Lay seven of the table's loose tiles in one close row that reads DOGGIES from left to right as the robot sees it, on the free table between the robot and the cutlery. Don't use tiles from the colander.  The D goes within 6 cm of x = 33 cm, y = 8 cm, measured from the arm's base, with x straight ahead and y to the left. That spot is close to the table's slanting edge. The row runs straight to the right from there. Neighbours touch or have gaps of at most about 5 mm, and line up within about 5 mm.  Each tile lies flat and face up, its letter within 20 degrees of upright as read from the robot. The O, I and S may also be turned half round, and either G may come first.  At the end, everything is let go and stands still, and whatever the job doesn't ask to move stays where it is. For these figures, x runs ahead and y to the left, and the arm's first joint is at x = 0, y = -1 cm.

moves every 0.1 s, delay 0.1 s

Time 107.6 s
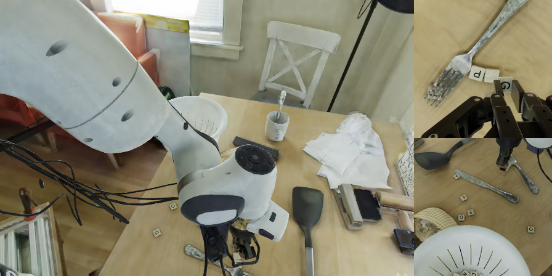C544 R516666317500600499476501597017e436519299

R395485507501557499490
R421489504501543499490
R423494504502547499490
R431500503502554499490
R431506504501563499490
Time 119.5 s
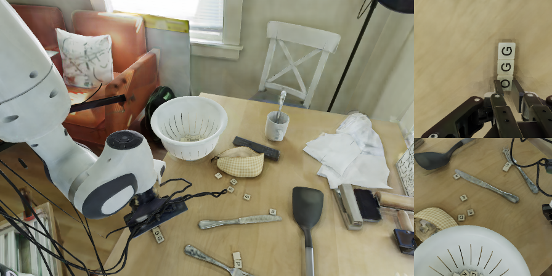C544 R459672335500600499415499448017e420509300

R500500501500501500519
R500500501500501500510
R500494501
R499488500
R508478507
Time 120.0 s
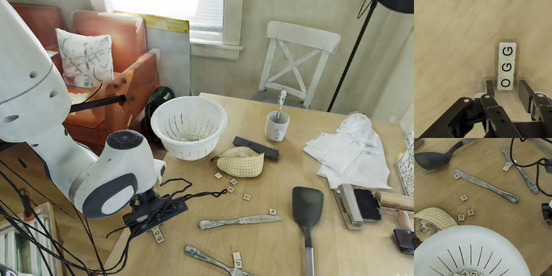C544 R459672335500600500415500448035e420509300

R515468513501500500500
R534464526501498501500
R549465536501497501500
R561473546502497502500
R566482552502497503500
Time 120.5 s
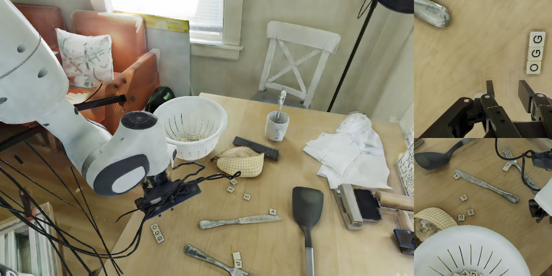C544 R470663344501600502415502448035e418508299

R567495556503497505500
R568505559503497506500
R566515560503497507500
R565520560503497507500
R556524554503497507500
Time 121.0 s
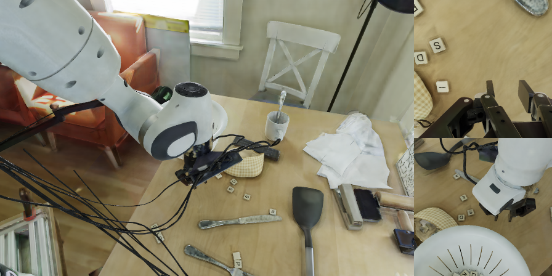C544 R495659364501600505417503445035e429515304

R547526548503497506500
R531524535503497506500
R518522525503497505500
R508513516502498504500
R502505510501498504500
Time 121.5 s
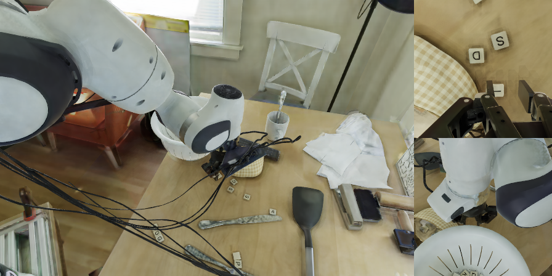C544 R510668377497600507418502443035e443529311

R499498507501499503500
R498494505501499503500
R497494504501499503500
R496494503501499503500
R496495502
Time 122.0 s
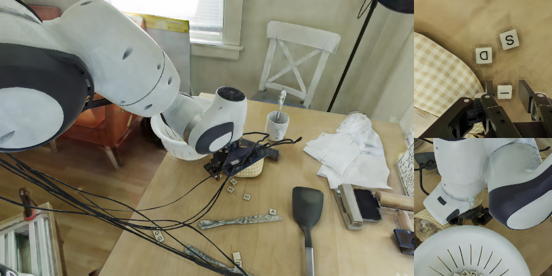C544 R511670378496600508418501443035e445532311

R497496501
R499498499
R500498498
R500499498
hold
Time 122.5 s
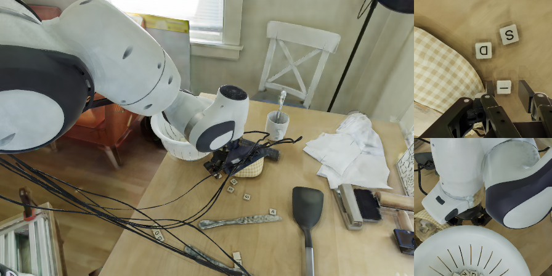C544 R510669379494599509418500442035e445532311

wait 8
R499504500499499500500
R499508500499498500500
R499511501
R499513501
R500513501
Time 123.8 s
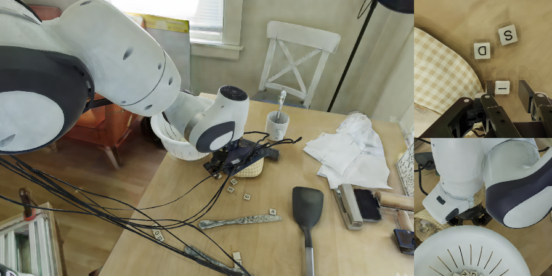C544 R509669379493599508419499442035e445532311

R501512502
R502510502
R503509502
R503508503
R504507503
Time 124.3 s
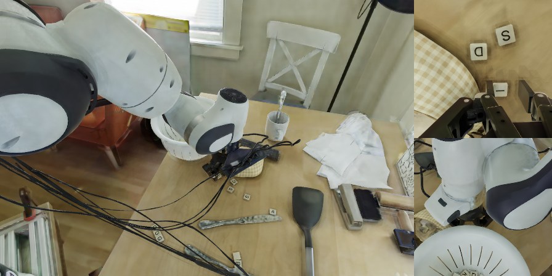C544 R509671378492599508419498441035e446533311

R504507503
R504506502
R505505502
R506504501
R505502501
R504500501
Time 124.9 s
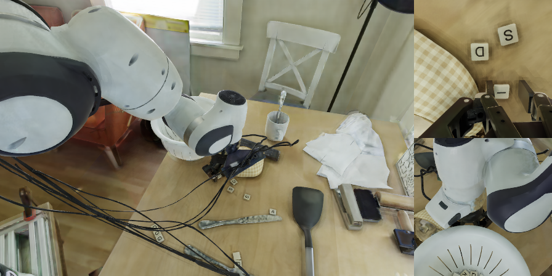C544 R509673379493599508420499441035e446533312

R502499501
hold
hold
hold
hold
R500500499500500500465
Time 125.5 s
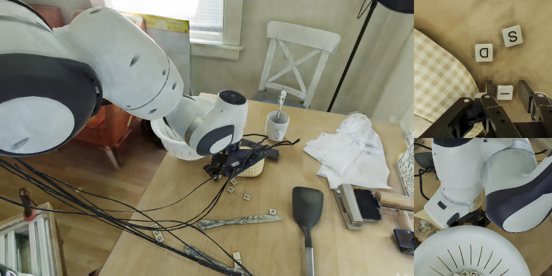C544 R510673379494599508420500440035e446534312

R500500499500500500465
R500500499500500500468
R499500499500500500478
R500494499500500500483
R500488499500500500483
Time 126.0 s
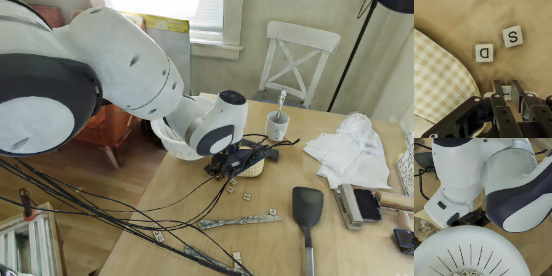C544 R510673379494599508420500440017e446534312

R494478488500501500483
R487469477
R472465453
R457465433500502501490
R444470419501503502490
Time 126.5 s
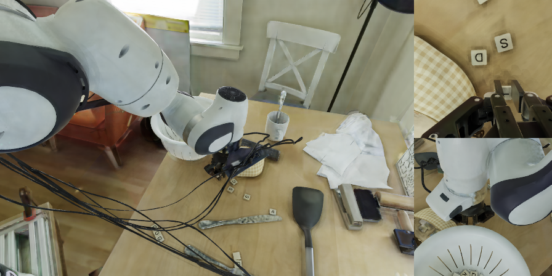C544 R509668374495600508419501441017e443529309

R435475412501503502490
R430481410501503501490
R429486411
R429491413501503500490
R431495415
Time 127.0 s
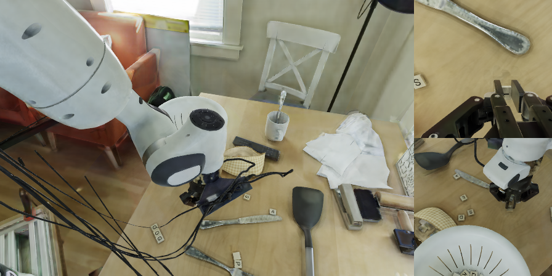C544 R492664344494599508417499445017e431514296

R438500423500503499490
R445504432
R457509451
R468512467500501499490
R479513483
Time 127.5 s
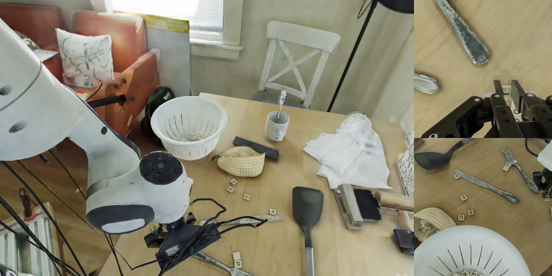C544 R474667319494599508415499448017e422508289

R487513492
R492511497
R494510499
R494508500
R493505502
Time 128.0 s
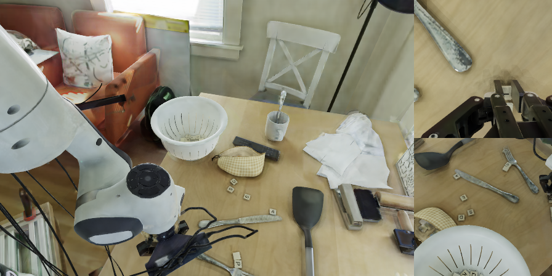C544 R471671317495599509414500449017e424509289

R493503503
R493502504
R494501503
R494500502
R494500501
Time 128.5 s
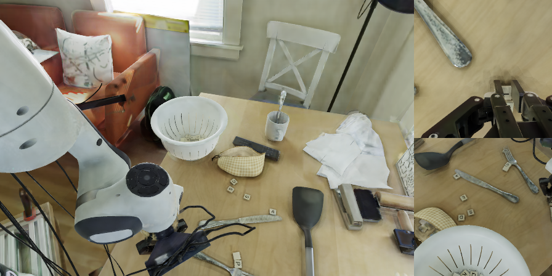C544 R470672319495599509415500447017e425509289

R495500500
R495500499
R495500499
R495500499
R495500499
R496500499
R497499500
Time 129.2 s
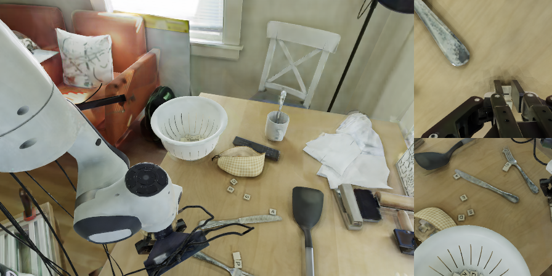C544 R469672319494599509415500448017e425509290

hold
hold
hold
hold
hold
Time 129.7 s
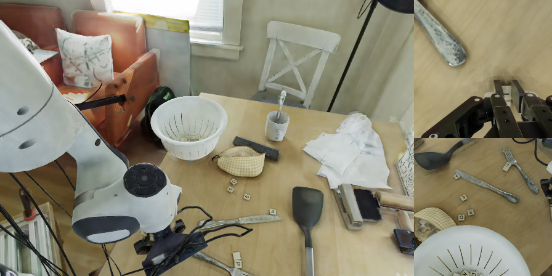C544 R468672319494599509414500448017e425509290

hold
hold
hold
hold
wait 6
R500501500500500500518
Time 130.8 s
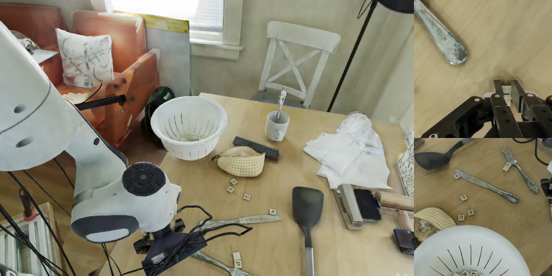C544 R468672319495599509414500448017e424509290

R500501500500500500518
R500501500500500500518
R500501500500500500511
R501495499
R501489499
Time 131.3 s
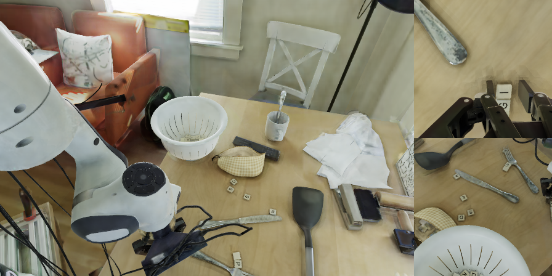C544 R468672319495599509414500448035e424509290

R508479505500504500500
R515472511500507501500
R530470527501518501500
R544472542502527501500
R554479555503535502500
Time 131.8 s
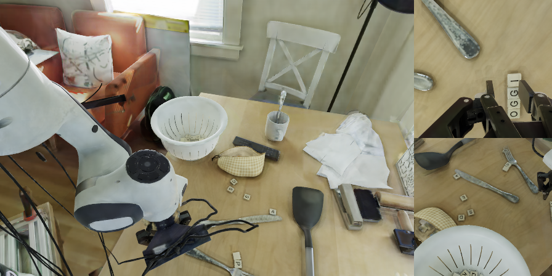C544 R474665323497599510409501459035e419507290

R558488563504539503500
R561498565504542503500
R563507564504543503500
R565516563503544503500
R567522562503544503500
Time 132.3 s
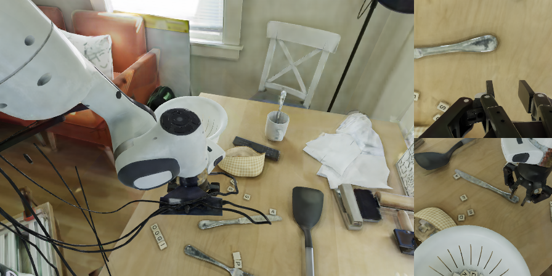C544 R493656347505599516400503509035e423509296

R566527558502543503500
R565530555501543502500
R557533545500541501500
R550535537499539500500
R538535523498530500500
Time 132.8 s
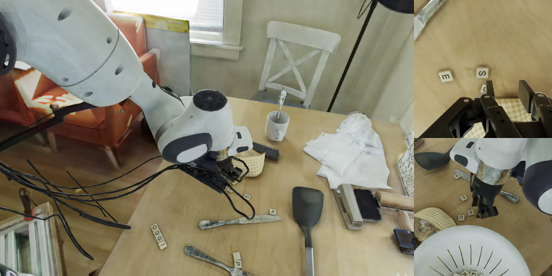C544 R512659369512598517421499562035e433520310

R530533513498522500500
R522526504498512500500
R517520498498506500500
R513514495498503499500
R511512495
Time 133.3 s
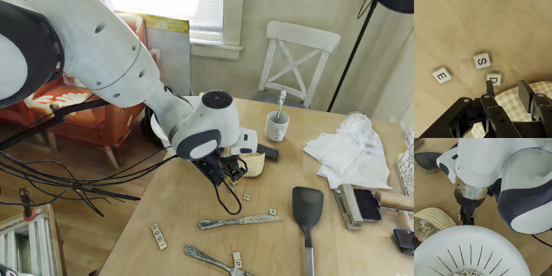C544 R518666375516598514437498578035e436527319

R509511495
R508511496
R506511497
R504509499
R503505500
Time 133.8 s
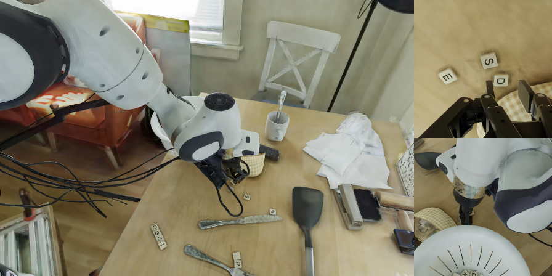C544 R520668374516598513438500579035e437529320

R502502500
hold
R500498499
R499498499
R499498499
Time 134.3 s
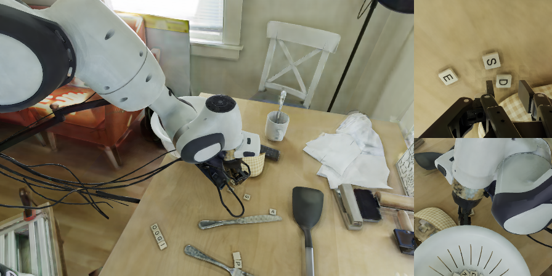C544 R521669374517598512438501579035e437530321

R498498499
R498498499
R498498499
R498498499
R498498499
R499502499
R500506500500499501500
R500509500
R500511500
R500512500
R501511501
R502509501
R502507502
R502506502
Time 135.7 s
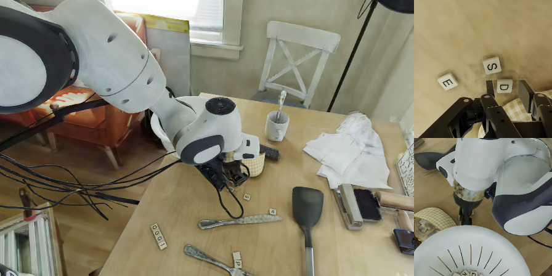C544 R521671373516598512438501579035e438531321

R503505502
R502505502
R502505502
R503504502
R503503502
R502501502
